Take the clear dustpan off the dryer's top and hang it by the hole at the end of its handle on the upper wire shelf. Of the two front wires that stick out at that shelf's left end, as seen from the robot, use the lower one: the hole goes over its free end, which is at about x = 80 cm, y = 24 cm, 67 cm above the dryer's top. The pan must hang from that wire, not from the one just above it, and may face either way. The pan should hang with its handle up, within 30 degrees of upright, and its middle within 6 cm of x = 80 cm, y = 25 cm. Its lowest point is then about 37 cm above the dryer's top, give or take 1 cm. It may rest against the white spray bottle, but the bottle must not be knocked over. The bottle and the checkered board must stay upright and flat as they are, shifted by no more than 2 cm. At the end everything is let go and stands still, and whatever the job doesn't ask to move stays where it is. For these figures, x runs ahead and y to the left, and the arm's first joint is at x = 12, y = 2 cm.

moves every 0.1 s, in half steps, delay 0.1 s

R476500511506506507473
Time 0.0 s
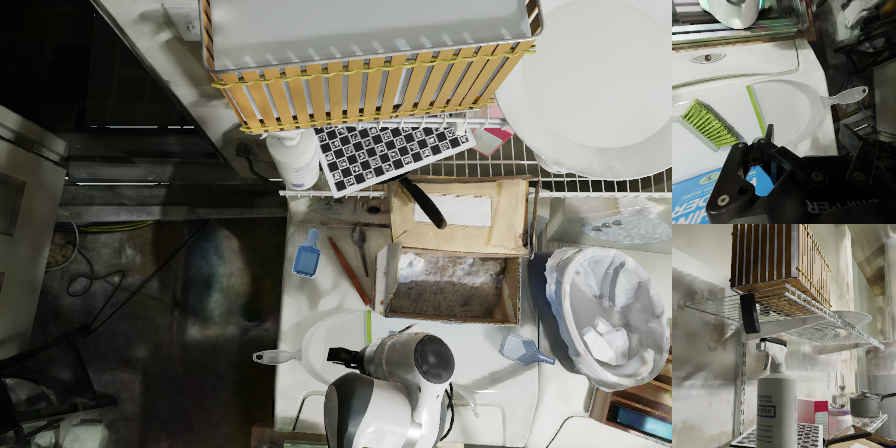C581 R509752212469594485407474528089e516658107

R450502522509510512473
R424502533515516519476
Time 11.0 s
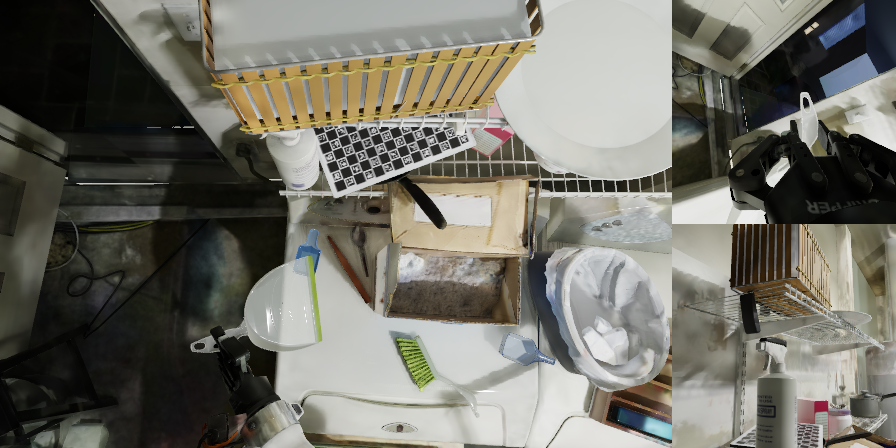C581 R443714233440536572525423559032e529662098

R472386564486478541490
R475390567482476540490
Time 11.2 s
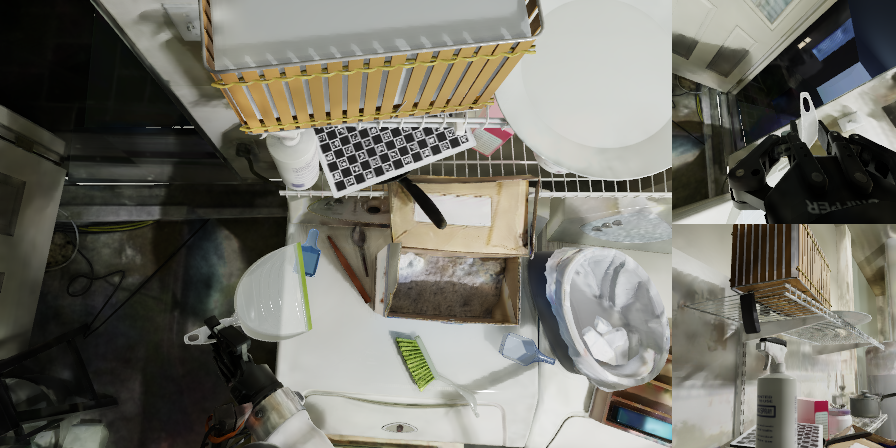C581 R443704238434529569530426560032e535662102

R478394572480476541490
R480398578476478540490
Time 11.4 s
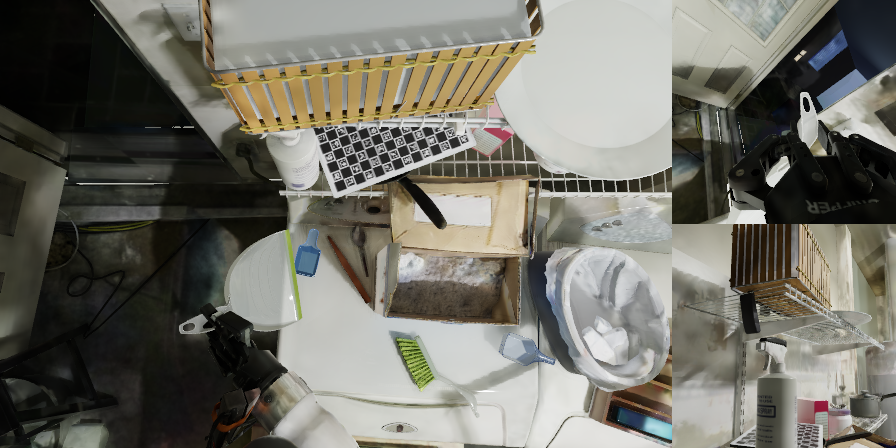C581 R444693243428523565535431563032e539662106

R484404585473478538490
R483408592473478536490
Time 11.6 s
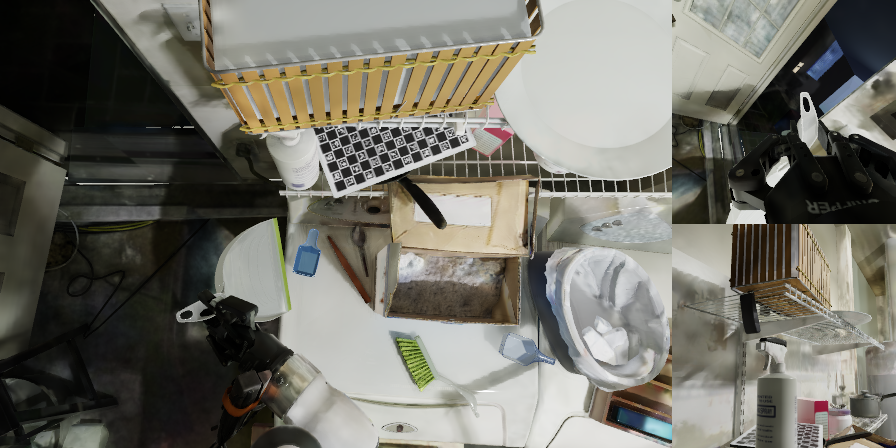C581 R445684249423517561540438567032e541662109

R485412597471478537490
R487416603470480535490
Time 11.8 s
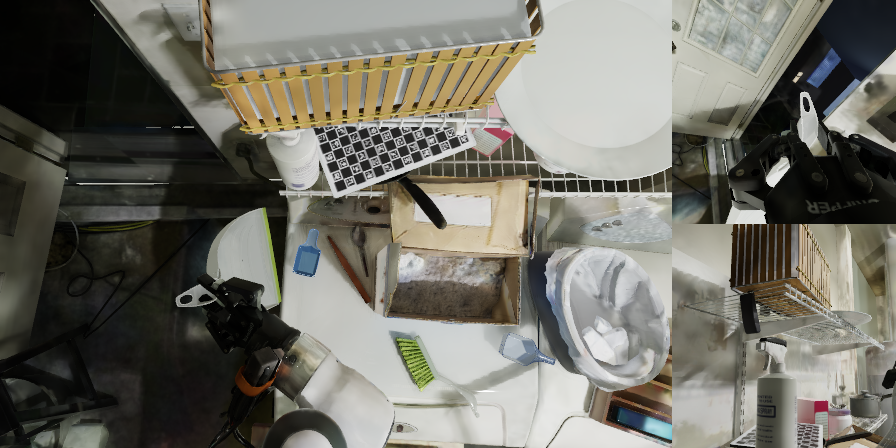C581 R447674255419511557543445572032e540661112

R490420608468480536490e429472596
R493424612468480536490
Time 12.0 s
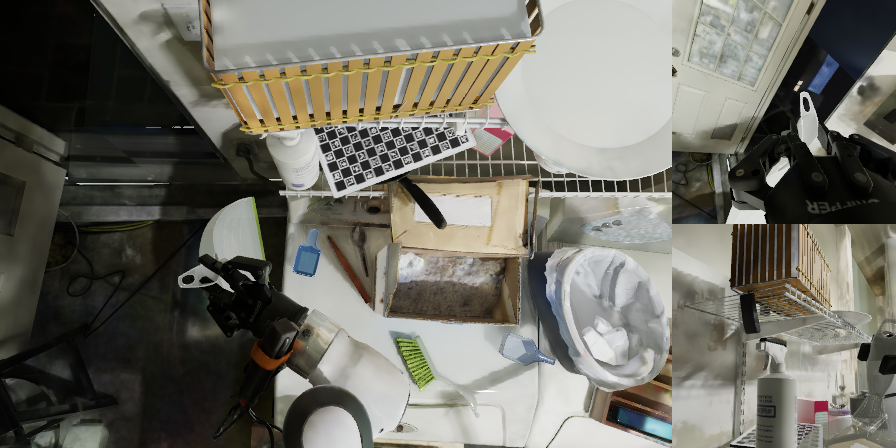C581 R449666262416505554546454576032e538660117

R499430616468480536490
R505432623468482536490
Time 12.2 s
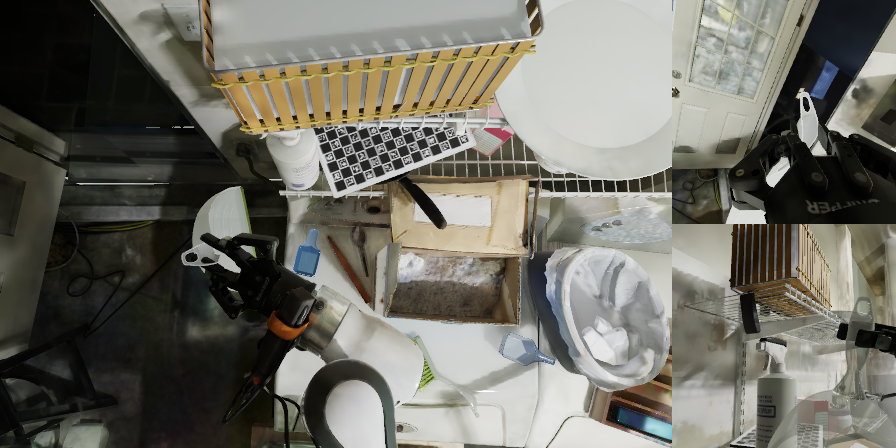C581 R452658269413499550547463580032e534658122

R505446617472484533490
R500458608474486528490
